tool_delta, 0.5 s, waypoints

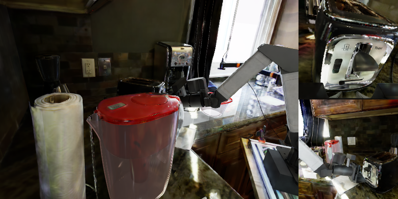R 108 342 736, -74 32 59, 55 -21 81, 28. Camera 401, 1 37 93, 100 -4 0

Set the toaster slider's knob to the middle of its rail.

R505482522503501498499
